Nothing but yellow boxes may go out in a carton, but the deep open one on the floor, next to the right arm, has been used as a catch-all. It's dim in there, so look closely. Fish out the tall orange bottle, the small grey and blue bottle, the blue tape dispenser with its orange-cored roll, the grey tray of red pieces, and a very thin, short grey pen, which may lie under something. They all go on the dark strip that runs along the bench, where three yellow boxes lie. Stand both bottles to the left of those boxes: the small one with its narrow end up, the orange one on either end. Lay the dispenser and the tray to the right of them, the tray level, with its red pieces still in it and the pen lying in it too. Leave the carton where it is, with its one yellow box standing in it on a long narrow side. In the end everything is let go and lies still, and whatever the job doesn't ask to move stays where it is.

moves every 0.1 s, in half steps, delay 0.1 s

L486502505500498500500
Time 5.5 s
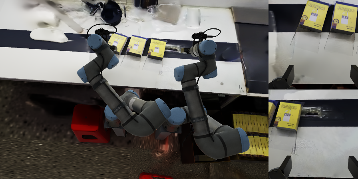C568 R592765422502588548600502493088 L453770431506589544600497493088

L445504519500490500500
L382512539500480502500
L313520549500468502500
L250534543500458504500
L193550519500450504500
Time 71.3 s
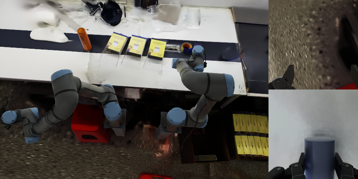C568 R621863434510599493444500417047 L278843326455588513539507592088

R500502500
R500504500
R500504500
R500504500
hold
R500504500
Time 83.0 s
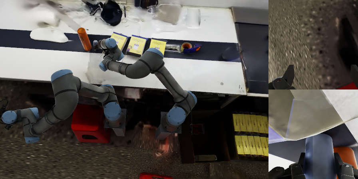C568 R414859501447573543437500423047 L278843326455588513539507592088

R500504500
hold
R500504500
hold
R500504500
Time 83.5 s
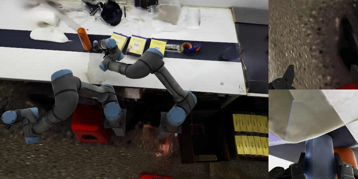C568 R414859501447573543437500423047 L278843326455588513539507592088

hold
R500504500
hold
R500504500
hold
R500504500
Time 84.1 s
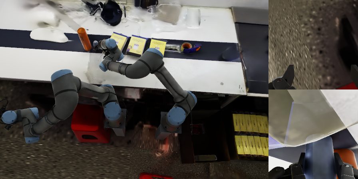C568 R414860501447573543437500423047 L278843326455588513539507592088

R502504500
R502506500
R502508498
R502508498
R502508498
R502510498
R502510498
R500500500
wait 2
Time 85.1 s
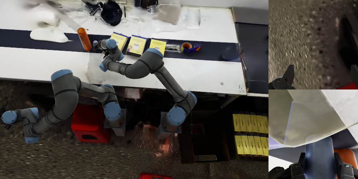C568 R413860502447573543437500423047 L278843326455588513539507592088

hold
hold
R500500500500500500516
R500500500500500500517
R500500500500500500516
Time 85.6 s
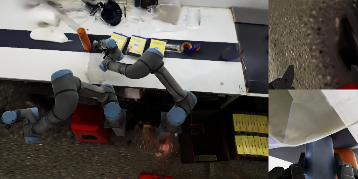C568 R413860502447573543437500423049 L278843326455588513539507592088

R500500500500500500511
hold
R500498500
R515478487
R530458474
R552430463
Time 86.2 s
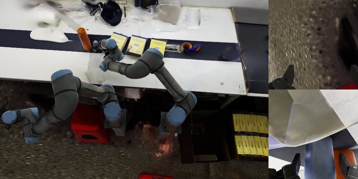C568 R415859500447573543437500423063 L278843326455588513539507592088

R560418460498498502500
R562422470494496502467
R557430483490492503467
R536460496494494502468
R516480499498498502485
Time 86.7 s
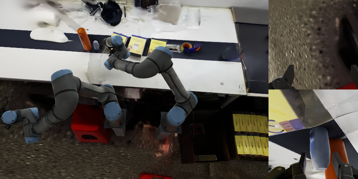C568 R427844494445574539439496421037 L278843326455588513539507592088

hold
hold
hold
R512498507
R546498525498506498500
R597498552498514496500
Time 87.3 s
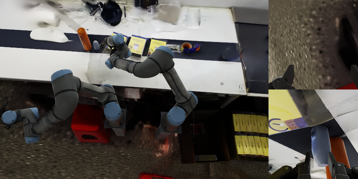C568 R429843494445574538439496421030 L278843326455588513539507592088

R653496579496524494500
R708496596496532494500
R759494603494538492500
R806496598492544492500
R708496560494530494500
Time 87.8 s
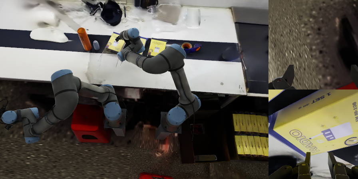C568 R471843513458578546423496436030 L278843326455588513539507592088

R731498546494534494500
R783498533492542494500
R758496528494538494500
R767496502492538496500
R807500473490544495500
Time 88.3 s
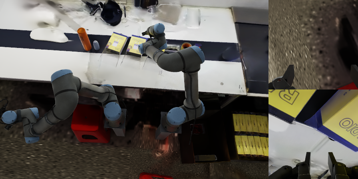C568 R527842522475583551408497460030 L278843326455588513539507592088

R777500473490540497500
R773500443490542495500
R801502406488548497500
R771502413490542497500
R752502385490542499500
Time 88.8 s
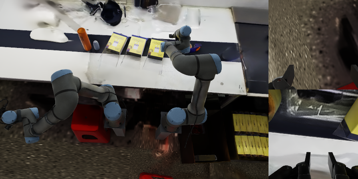C568 R595843510496588548400498495030 L278843326455588513539507592088

R765506344488548497500
R736504358488544499500
R709504339490542499500
R707508303488546501500
R686506320490542501500
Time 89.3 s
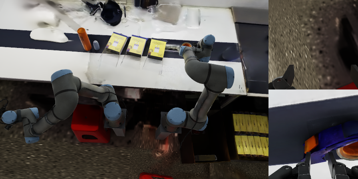C568 R645845479511591539404500527030 L278843326455588513539507592088

R651504317490540503500
R642508291488542503500
R625506312490538503500
R595506320490536503500
R580510307490536503500
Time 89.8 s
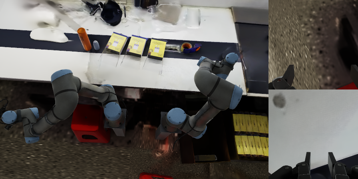C568 R679846435520594526417502556030 L278843326455588513539507592088

R593512242488548505500
R562512272490542505500
R538508303492536504500
R523508342494530504500
R509506383496522502500
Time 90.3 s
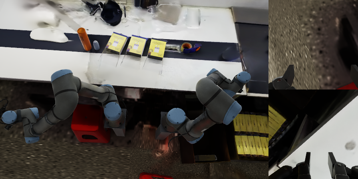C568 R694849387523597512438505578030 L278843326455588513539507592088

R504504430498514502500
R500500468
R502498492
hold
hold
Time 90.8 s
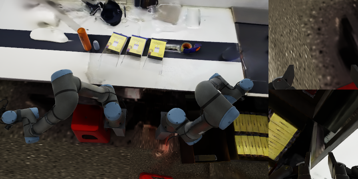C568 R695850375522597509444505583030 L278843326455588513539507592088

hold
R506508496
R515534483498506502500
R530574464496512508500
R538618440497520512500
R543652415497524514500
R536684392497530516500
R522706370497532520500
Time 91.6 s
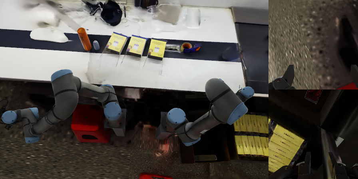C568 R702872363516599504455503589030 L278843326455588513539507592088

R499726354499536520500
R473732345499536522500
R447730345501536520500
R423720350501534522500
R401704362501532518500
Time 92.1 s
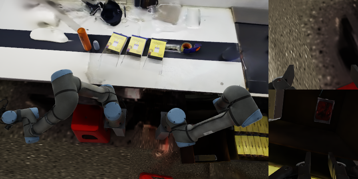C568 R698922330501600502480499598030 L278843326455588513539507592088

R395676384501530518500
R396644408503526514500
R416606433503520512500
R441566459502512506500
R475530483
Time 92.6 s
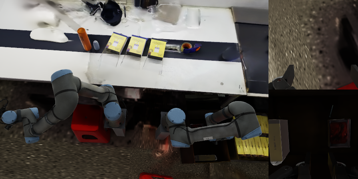C568 R677955308490599504501496600030 L278843326455588513539507592088

R492510496
R496502500
R496502500
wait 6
R506512504
R521544515
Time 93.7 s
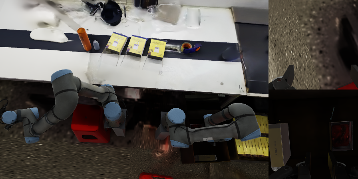C568 R675958306490599505502495600030 L278843326455588513539507592088

R540592532500498500500
R551638547502496500500
R550674559502494500500
R540698566504494500500
R520710567504494500500
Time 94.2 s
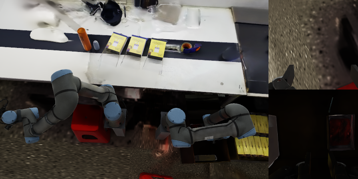C568 R684984315490599505500494600030 L278843326455588513539507592088

R502708564504496500500
R483694557502496500500
R475666546502496500500
R470628532
R479580519
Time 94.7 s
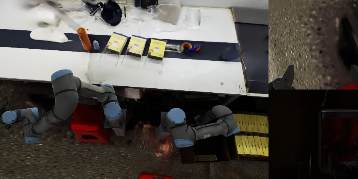C568 R683999328490599507496492600030 L278843326455588513539507592088

R491534511
R500508504
R502500500
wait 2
R504508502
R504514502
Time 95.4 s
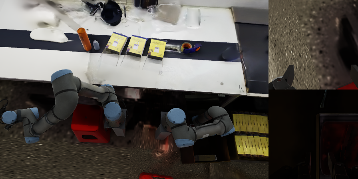C568 R681999330490599508496492600030 L278843326455588513539507592088

R502518502
R502516502
R502516502
R502514502
R500510502
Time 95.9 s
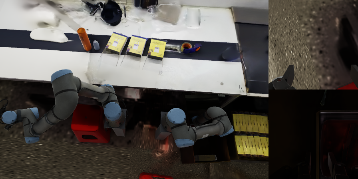C568 R681999330490599508496492600030 L278843326455588513539507592088

R500510502
R500510502
R500510502
R500508502
R500508500
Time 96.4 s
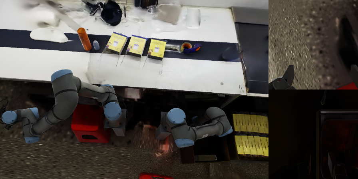C568 R681999330490599508496492600030 L278843326455588513539507592088

R498508500
R498506500
R498506500
R500506502
R500506502
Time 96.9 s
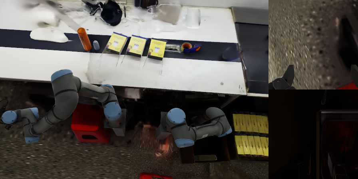C568 R681999330490599508496492600030 L278843326455588513539507592088

R500506502
R500506500
R500506500
R498506500
R498506500
